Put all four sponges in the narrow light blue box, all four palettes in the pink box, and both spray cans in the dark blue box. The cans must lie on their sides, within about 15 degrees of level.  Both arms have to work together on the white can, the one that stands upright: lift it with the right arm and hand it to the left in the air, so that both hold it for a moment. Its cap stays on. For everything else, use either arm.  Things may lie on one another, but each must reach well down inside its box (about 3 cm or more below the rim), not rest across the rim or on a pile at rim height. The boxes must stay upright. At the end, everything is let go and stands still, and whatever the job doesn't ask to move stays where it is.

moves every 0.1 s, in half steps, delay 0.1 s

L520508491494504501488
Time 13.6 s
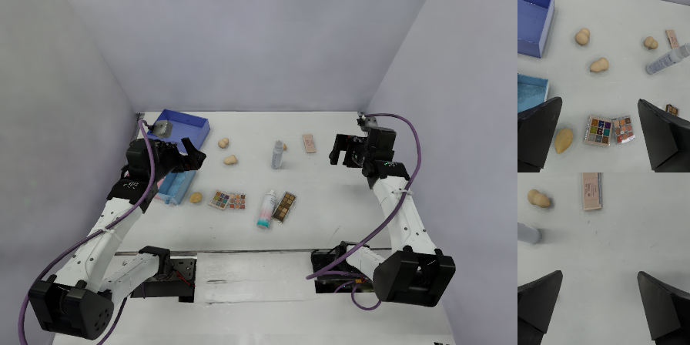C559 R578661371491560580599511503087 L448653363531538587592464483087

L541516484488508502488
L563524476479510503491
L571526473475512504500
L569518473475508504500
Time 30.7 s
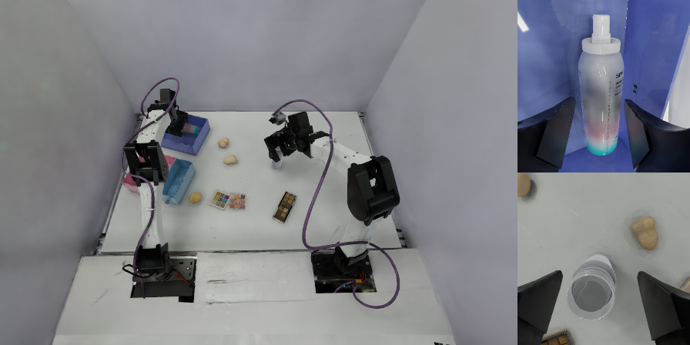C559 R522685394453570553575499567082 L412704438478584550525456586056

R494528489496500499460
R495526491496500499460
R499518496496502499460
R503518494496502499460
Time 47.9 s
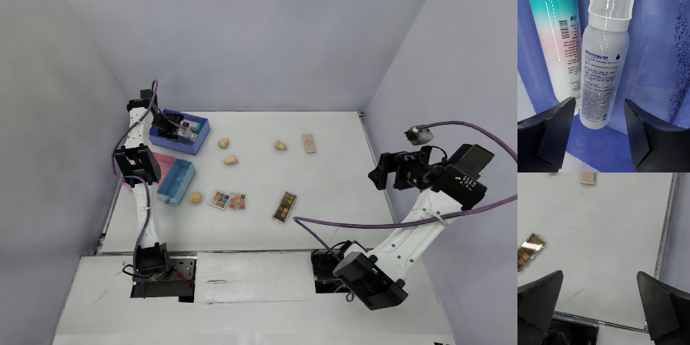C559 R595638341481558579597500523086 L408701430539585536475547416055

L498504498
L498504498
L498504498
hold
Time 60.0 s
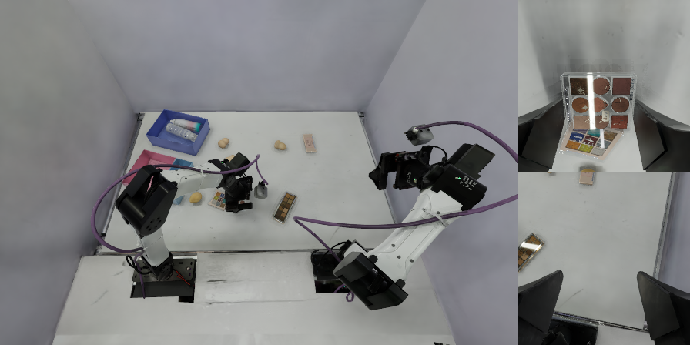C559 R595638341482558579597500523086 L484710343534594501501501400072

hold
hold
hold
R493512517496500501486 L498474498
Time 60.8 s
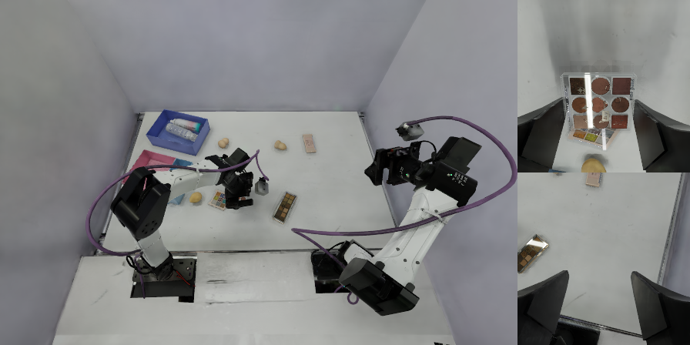C559 R591640345478560577596501526072 L485702345536593504501504400072

R503538555490514496500 L431436501493504507490
R504536553490514496500 L421448501491506509490
R504538553490514496500 L417450501489508506490
R505530541492514497500 L438462496489508504490
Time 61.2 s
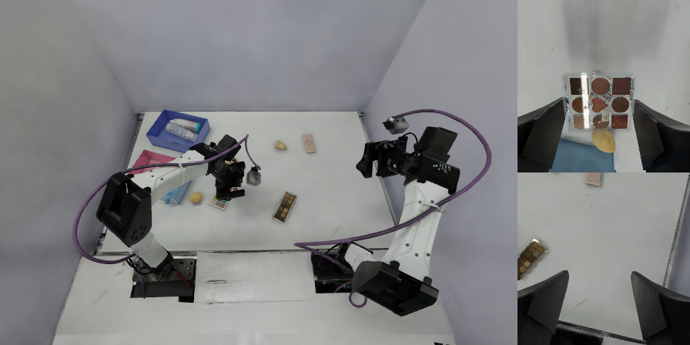C559 R588645353480564574597502525072 L476691348535594506502506400072

R502536549492512497500 L440464494489510502490
R495542558490512496500 L438466494490510500490
R486550573488510496500 L423470502490510500490
R485556581487512496500 L412474508492508501490
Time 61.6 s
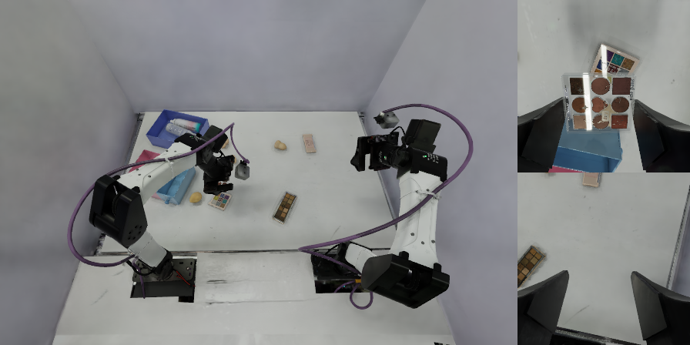C559 R586649360481568571597503523072 L466685351533594505501505400072

R489554579489514494500 L412484508492510499490
R491546580491514492500 L414494504490512498490
R489540581493514493500 L418498507490514498490
R488532585495514493500 L419500509490514496490
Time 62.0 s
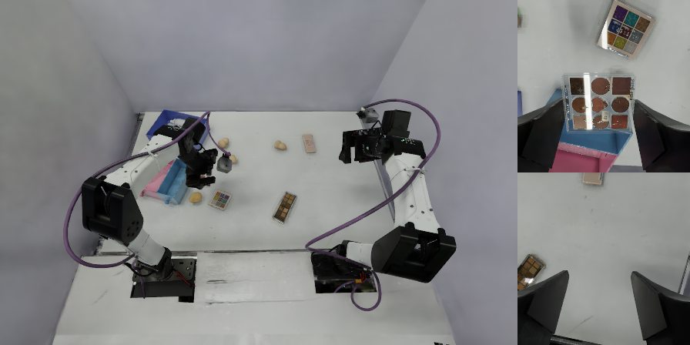C559 R582659370483575564598505521072 L451682355532595505501505400072

R486526589497512493500 L421504510490514496490
R486522589497512491500 L421510510488514496490
R484524589497512493500 L422518508486514498490
R482526586497510493500 L423518510487514496490
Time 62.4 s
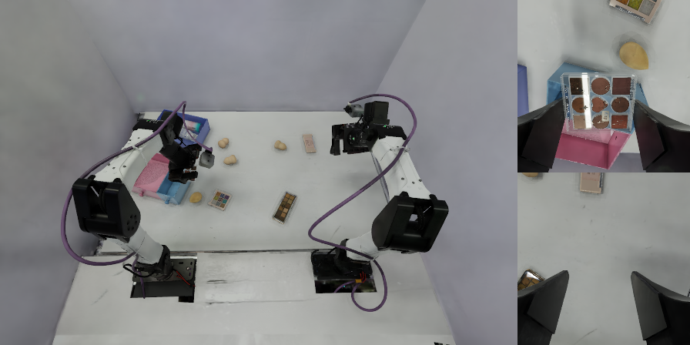C559 R578666382486580559598504518072 L437680359531595507499507400072

R482530584495510493500 L424518508487514496490
R481530582495510493500 L422516508485514493490
R479532582495510493500 L424516508485512493490
R479534580493510493500 L424516508485512493490
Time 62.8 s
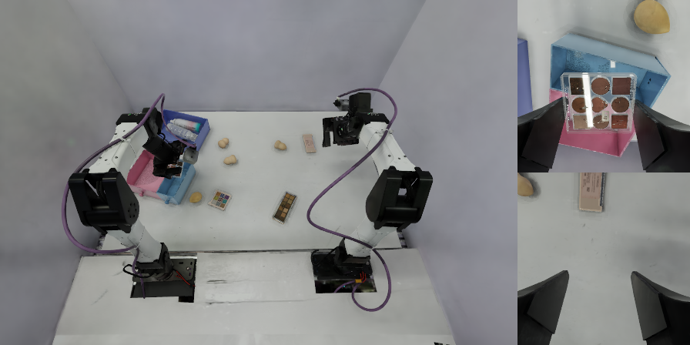C559 R574672394488583555599504516072 L423680364530595507497508400072

R479534578491510492500 L426518504485512493490
R478536573489510494500 L424518504485512493490
R477540565487508494500 L425526502485512493490
R477544557483508493500 L425532502483512493490
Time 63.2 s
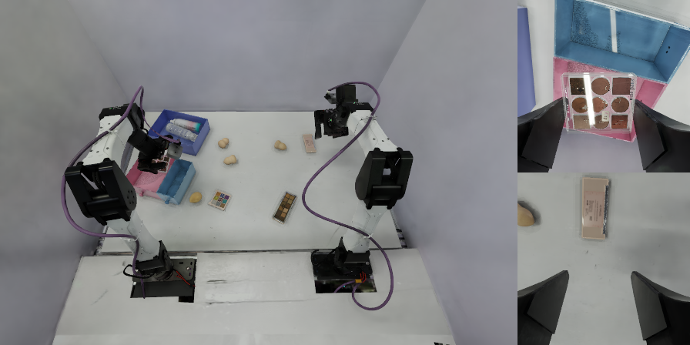C559 R570678408490585552599504514072 L409679369530595506495508401072

R477546555483508493500 L440554496483510493490
R477548555481508493500 L455570493483510493490
R480558545481508493500 L476578484483508493490
R482564536481508493500 L488580486487508496490
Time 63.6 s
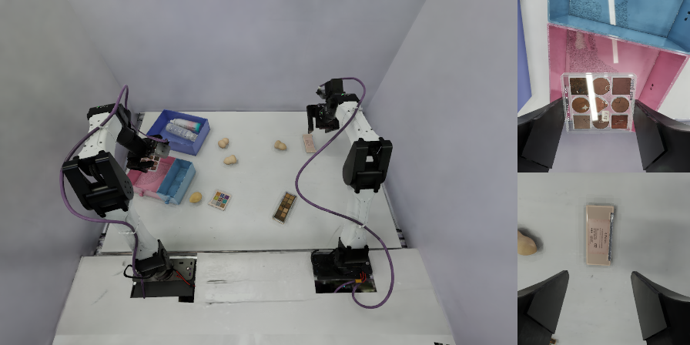C559 R566684421491587548599504512072 L399684372531595505492507401072

R490572513483506493500 L497582483487504496490
R494572497485506493500 L499582482487504496490
R500558488489504492500 L497580483487502496490
R502548490493504493500 L497580483487502496490
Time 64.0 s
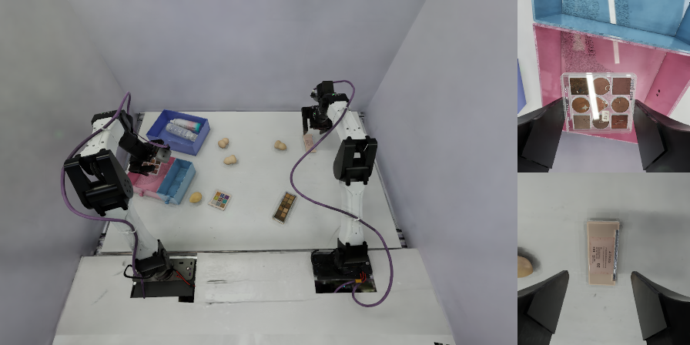C559 R564694425492590543599504510072 L398690372531595504490507401072

R501550494497502493500 L497580481485500495490
R500546498 L499578480485500495490
R500538500 L500566478485500495490
R499518504 L500562476485500495490
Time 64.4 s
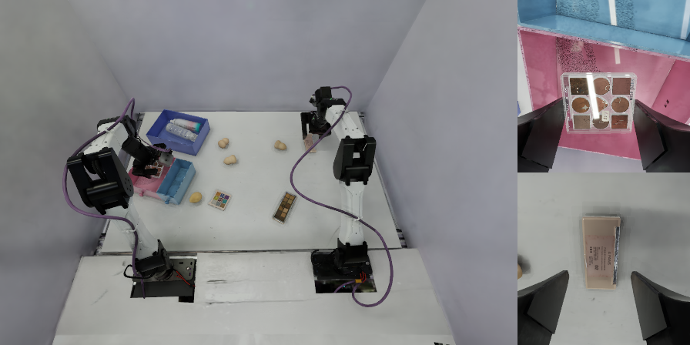C559 R564700423493592540600503509072 L398697373531595504490507401072

R499506506503502494500 L500558476485500495490
R499506504 L500560474485500495490
R500508500 L501556470485500495490
R498508500 L501554470483500493490
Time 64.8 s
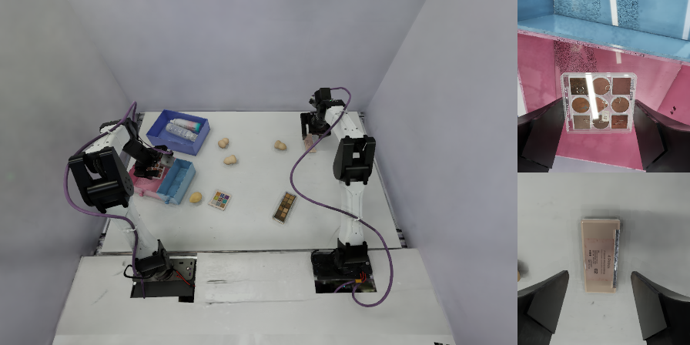C559 R564701424494591541600503509072 L398700374531595505490508401072

R500506500 L501552470485500493490
R500508498 L501554472485500493490
R503508496 L503554470483500493490
R503508496 L505548470483500493514
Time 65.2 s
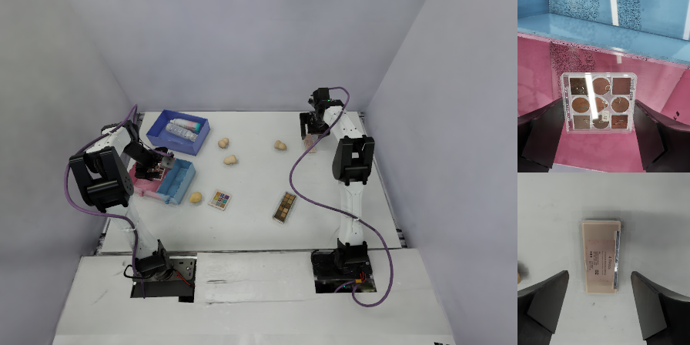C559 R564701424496591542600501508072 L397703374530595505490508401072

R501506496 L505542468483500493512
R500504498 L505538468483500493511
L505538466483500493500
L505538466483500493500
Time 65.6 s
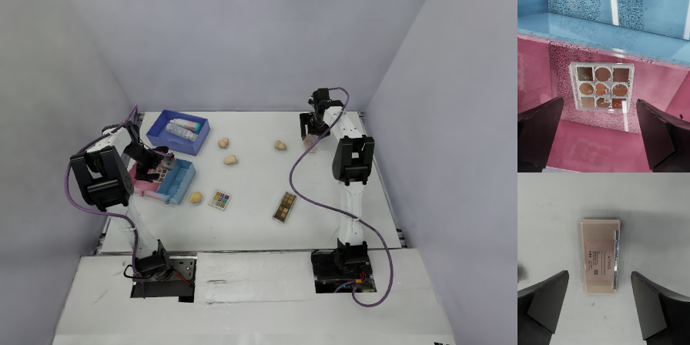C559 R564701424496591541600501508072 L397704374531595505490508401083

L505534468485500495500
L506522477488500496500
L505508485492500497500
L505508485492500497500
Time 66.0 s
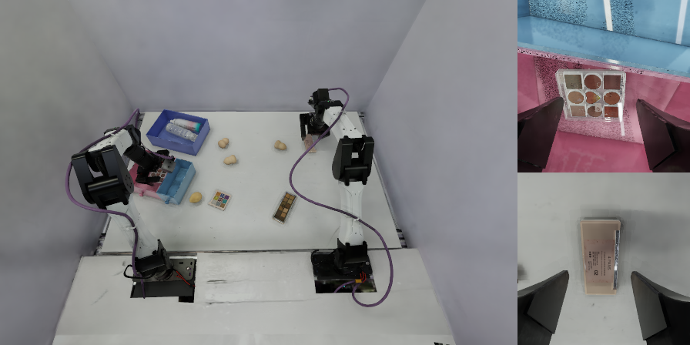C559 R564702424496591541600501508072 L397708372532595501490505401083

L504506487492500497500
L504506487492500497500
L506506487492500499500
L506506487492498499500
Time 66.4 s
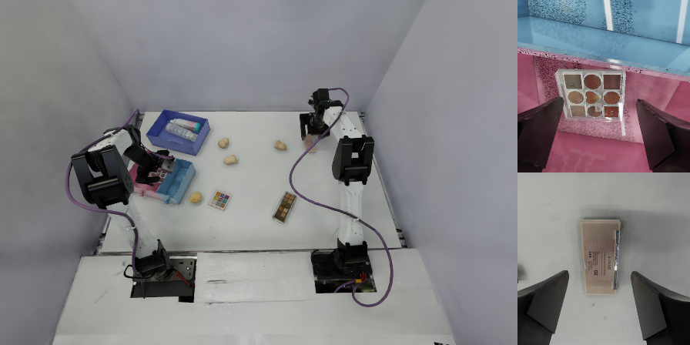C559 R564702424496591541600501508072 L397708372532595501489505401083

L506506487492498499500
R500504498 L504506487492498499500
R501510496 L504506487492498499500
R501512494 L506506487494498499500
R501514496 L504506487494498499500
R500506502 L504506487494498499500
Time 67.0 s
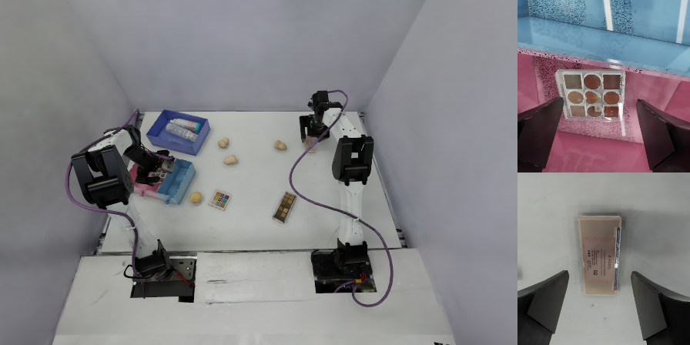C559 R564705422496592539600501508072 L397708372532595501489505401083

R499498506508500501500 L506506487494498499500
R499496508508500501500 L504506487494498499500
R499494508508500501500 L504506487494498499500
R498486512510500502500 L506506487494498499500
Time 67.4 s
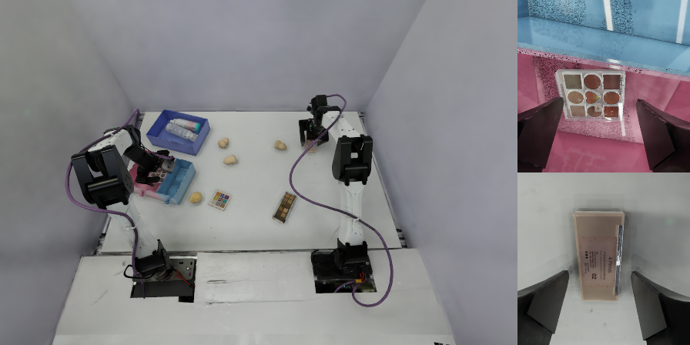C559 R564709421496593537600501508072 L397708372532595501489505401083

R498488512510500502500 L506506487494498499500
R498490512510500502500 L504506487494498499500
R498486512510500502500 L504506487494498499500
R499494508508500501500 L504506487494498499500
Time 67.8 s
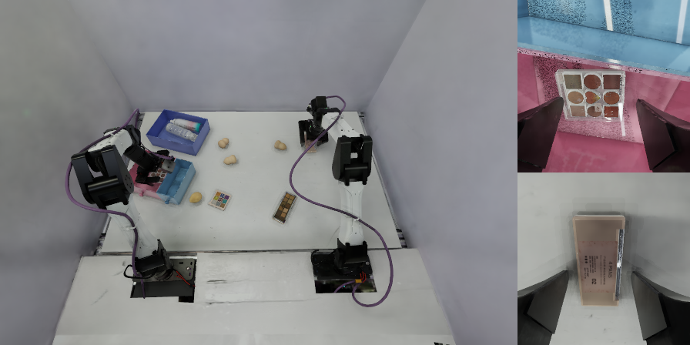C559 R564710422496592539600501508072 L397708372532595501489505401083

R499500504 L506506487494498499500
R499502504 L506506487494498499500
R500500500500500500500 L504506487494498499500
R500500500 L504506487494498499500
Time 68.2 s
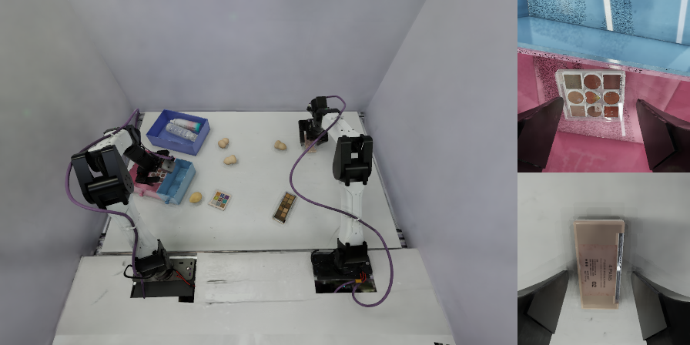C559 R564710423496591541600501508072 L397708372532595501489505401083

L504506487494498499500
L506506487494498499500
R500500500500500500460 L504506487494498499500
R500500500500500500460 L504506487494498499500
